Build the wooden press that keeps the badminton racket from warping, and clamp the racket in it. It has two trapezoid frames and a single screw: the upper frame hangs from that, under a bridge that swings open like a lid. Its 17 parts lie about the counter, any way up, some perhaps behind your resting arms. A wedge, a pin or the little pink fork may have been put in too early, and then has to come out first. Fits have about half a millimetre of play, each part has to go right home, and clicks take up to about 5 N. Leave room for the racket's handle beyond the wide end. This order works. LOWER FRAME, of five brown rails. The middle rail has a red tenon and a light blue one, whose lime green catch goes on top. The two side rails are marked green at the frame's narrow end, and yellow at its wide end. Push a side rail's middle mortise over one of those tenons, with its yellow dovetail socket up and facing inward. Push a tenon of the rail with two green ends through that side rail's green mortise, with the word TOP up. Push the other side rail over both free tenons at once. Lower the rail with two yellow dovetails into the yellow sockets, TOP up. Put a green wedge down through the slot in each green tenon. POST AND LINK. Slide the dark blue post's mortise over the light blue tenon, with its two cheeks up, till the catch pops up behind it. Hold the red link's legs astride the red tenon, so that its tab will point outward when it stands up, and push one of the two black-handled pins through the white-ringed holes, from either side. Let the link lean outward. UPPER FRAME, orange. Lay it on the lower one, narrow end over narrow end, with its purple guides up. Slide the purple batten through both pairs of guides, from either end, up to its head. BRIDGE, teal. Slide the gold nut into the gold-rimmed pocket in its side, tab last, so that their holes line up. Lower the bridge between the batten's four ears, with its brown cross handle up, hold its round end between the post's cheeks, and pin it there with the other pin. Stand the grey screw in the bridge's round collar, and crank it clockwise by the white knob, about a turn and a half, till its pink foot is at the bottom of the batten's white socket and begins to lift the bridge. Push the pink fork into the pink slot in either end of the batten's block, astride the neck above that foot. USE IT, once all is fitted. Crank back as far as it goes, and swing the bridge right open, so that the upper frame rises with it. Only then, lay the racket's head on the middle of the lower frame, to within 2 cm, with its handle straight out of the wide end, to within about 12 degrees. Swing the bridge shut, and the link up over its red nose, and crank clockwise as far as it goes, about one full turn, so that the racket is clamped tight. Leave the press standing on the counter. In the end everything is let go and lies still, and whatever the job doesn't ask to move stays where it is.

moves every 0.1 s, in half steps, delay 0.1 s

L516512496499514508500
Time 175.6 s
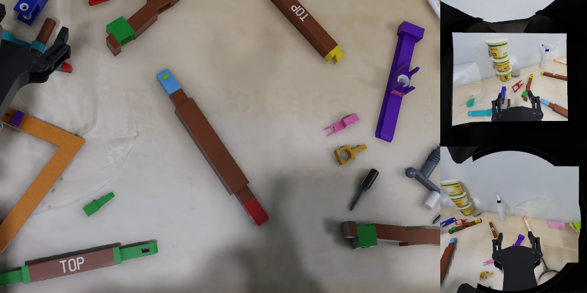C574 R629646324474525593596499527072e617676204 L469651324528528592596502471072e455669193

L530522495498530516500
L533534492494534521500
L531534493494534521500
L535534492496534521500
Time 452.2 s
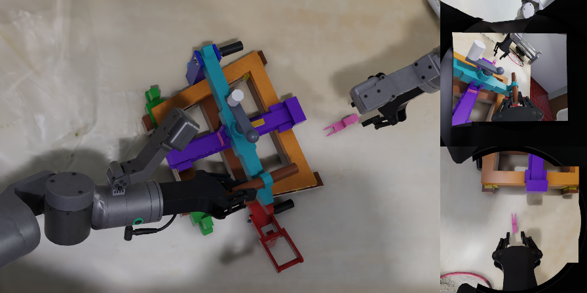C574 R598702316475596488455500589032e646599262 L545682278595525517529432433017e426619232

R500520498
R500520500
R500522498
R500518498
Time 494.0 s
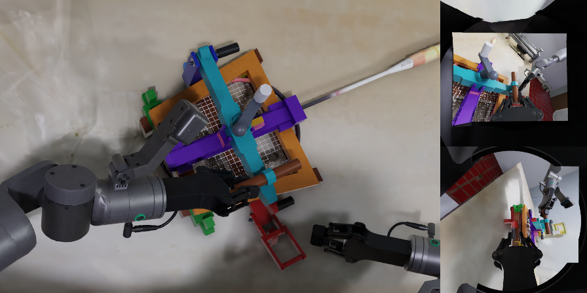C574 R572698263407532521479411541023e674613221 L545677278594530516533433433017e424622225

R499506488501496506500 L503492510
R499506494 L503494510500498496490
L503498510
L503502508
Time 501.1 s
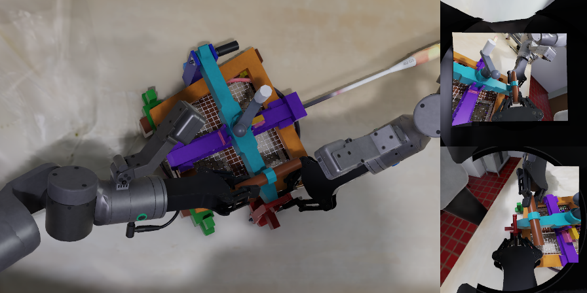C574 R558693275433564462457509590011e655612254 L546679279595528516532431435017e425624226

R498498496
R498498496
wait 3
R500500500500500500515
R500500500500500500515
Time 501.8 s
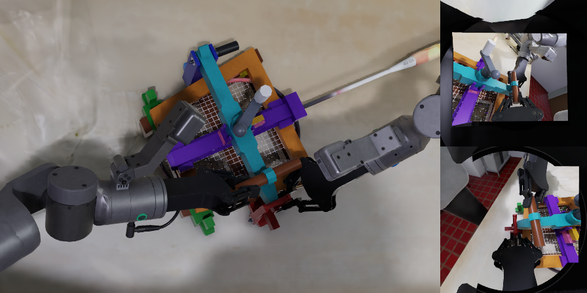C574 R558693274433564462457508590011e655612254 L546679279595528516532431435017e425624226

R500500500500500500513
hold
hold
hold
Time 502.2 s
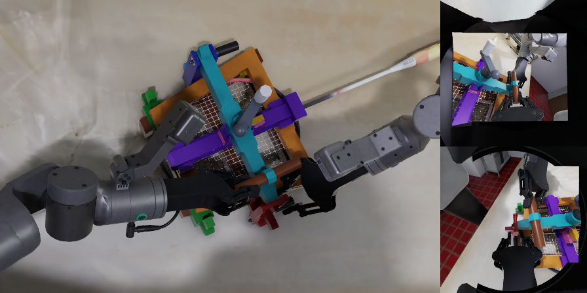C574 R558693274433564462457508590025e656611254 L546679279595528516532431435017e425624226

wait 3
R519482510
R537464522
R543448546504508498500
R542442558507512493500
R531444567510520485505
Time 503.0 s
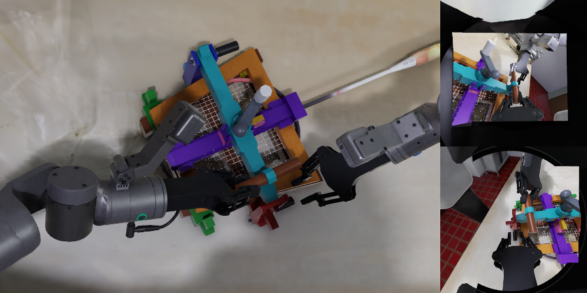C574 R565687279434566464459509591025e658608252 L546679279595528516532431435017e425624226

R520448572512526481505
R503450570512524485507
R495450569511522487500
R475450563509516493500
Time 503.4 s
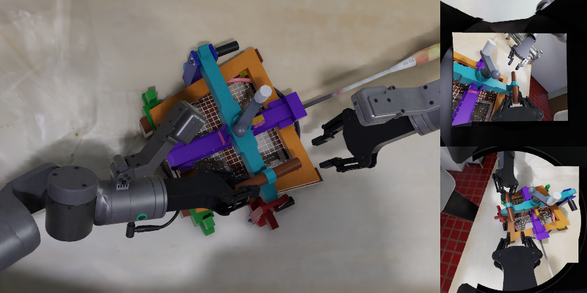C574 R569677293438576480477507597031e660602250 L546679279595528516532431435017e425624226

R458448559510510501500
R447456548507504505500e475504529
R444464538505500508500e473510529
R445472528503500510500
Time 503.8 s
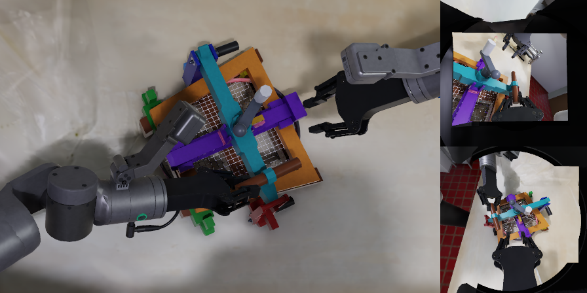C574 R561668304437576488483502599032e656600254 L546679279595528516532431435017e425624226

R467482516501500506500
R473486513501500506500
R471484513501498506500
R469484513503498506500
